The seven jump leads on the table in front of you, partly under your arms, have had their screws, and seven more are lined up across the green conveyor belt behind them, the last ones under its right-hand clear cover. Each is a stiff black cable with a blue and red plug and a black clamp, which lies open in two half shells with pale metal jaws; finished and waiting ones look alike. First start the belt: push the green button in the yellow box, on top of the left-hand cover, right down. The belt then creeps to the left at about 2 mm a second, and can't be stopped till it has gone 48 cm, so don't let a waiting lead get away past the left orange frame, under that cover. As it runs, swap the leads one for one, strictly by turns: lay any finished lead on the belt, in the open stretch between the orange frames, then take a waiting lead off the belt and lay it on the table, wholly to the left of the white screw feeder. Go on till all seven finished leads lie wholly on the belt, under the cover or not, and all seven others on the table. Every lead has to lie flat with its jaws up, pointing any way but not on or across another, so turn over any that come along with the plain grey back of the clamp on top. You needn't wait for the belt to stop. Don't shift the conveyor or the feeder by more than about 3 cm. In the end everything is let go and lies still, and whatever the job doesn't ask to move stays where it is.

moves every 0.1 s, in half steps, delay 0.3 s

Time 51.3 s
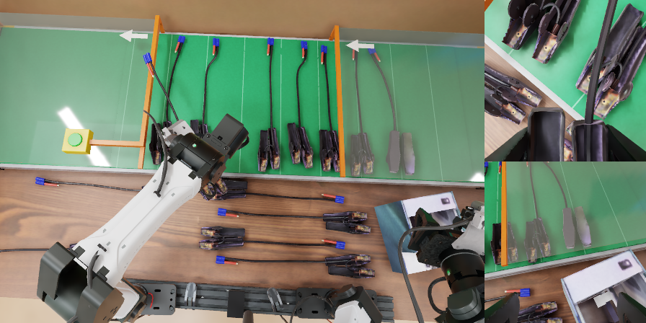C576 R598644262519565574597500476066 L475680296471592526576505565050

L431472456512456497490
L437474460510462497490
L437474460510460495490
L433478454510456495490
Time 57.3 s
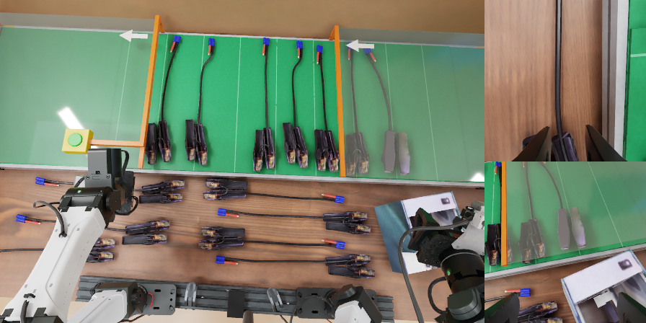C576 R598644262519565574597500476066 L430701284483596523509478597025

hold
hold
L502518502
L500532502
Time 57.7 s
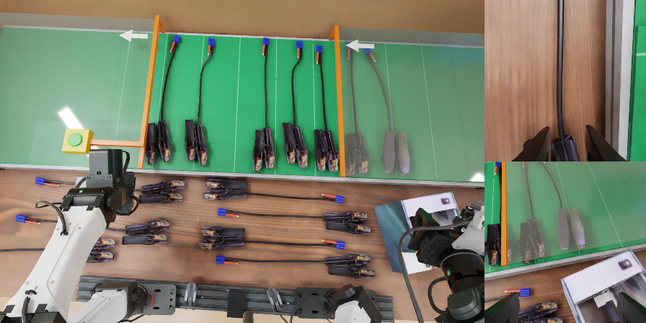C576 R598644262519565574597500476066 L430701284483596523509478597025

L500532496
L500528494
L500522500
L502522500
L502520498
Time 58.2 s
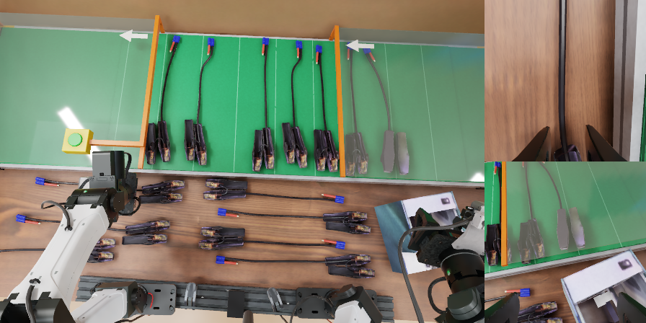C576 R598644262519565574597500476066 L430706285484596524509478597025

L500518498
L500516498
L500514498
L500512498
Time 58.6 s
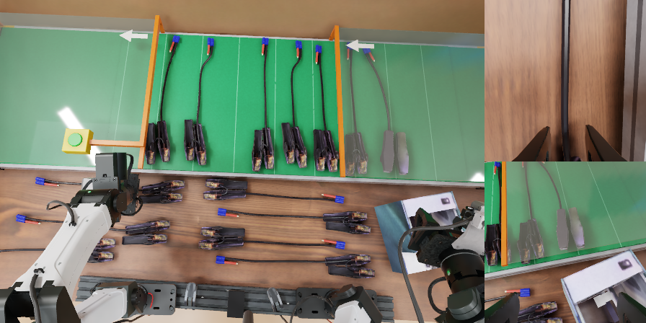C576 R598644262519565574597500476066 L430710285484596524509478597025

L500510500
L500508500
L500504500
hold
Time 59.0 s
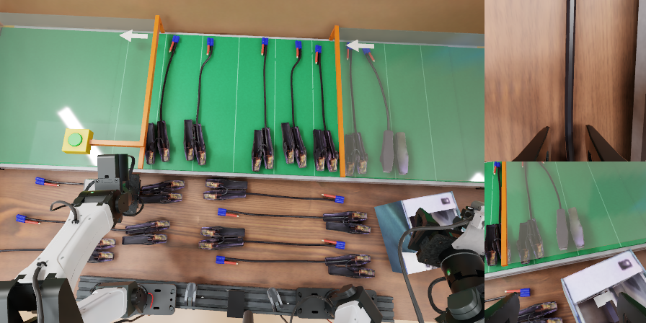C576 R598644262519565574597500476066 L430712285484596523509478597025

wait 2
L502502498
L500502498
hold
L500502498500500500475
L498502498500498500475
L498490506504500500494
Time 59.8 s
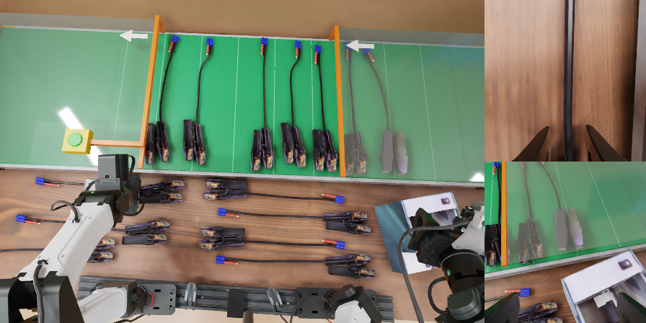C576 R598644262519565574597500476066 L430712285484596524510478597025

L497482514506500502494
L499466522510500501494
L500452530514498501494
L500428528514498501494
L498408532516498501494
L499386520518498505494
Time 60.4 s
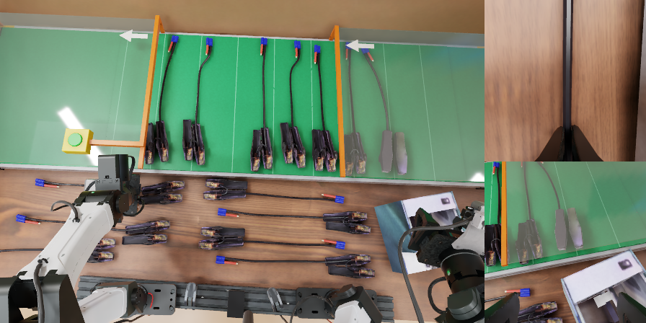C576 R598644262519565574597500476066 L430712284484596522510479597006

L500376506517498509494
L505364484517500517494
L510356473517500523494
L538364494518512527494
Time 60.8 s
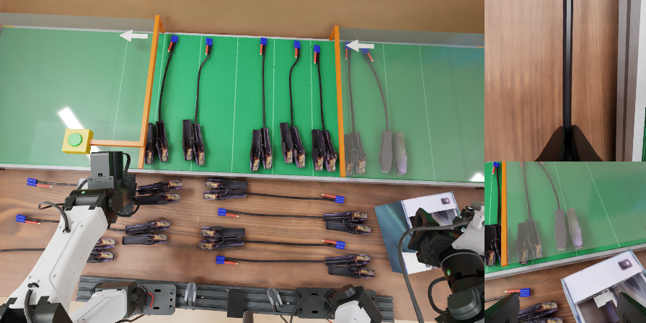C576 R598644262519565574597500476066 L430701282484596522510480597006

L563376520520520527494
L573404542519524521494
L567426548517520515494
L563442550515520513494
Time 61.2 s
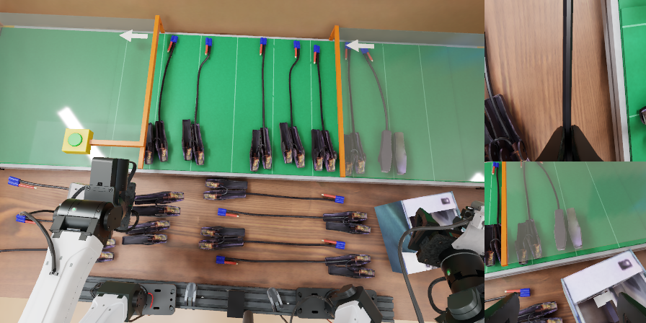C576 R598644262519565574597500476066 L437683277476594525524481595006

L542454535513512509494
L544456537512516507494
L553456545510524505494
L557456549510526505494
